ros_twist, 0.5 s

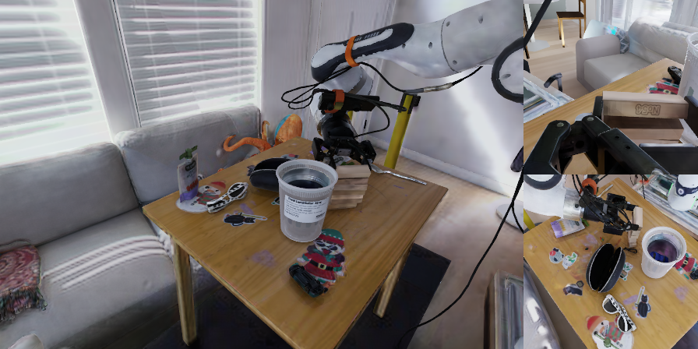R 479 29 103, -59 78 -23, 79 61 7, 76. Camera 331 598 418, 48 -71 -51, -82 -57 1

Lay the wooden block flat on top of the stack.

twist: {linear: {x: 0.002, y: -0.001, z: -0.001}, angular: {x: 0.00, y: -0.02, z: 0.00}}
gripper: {position: 0.035}
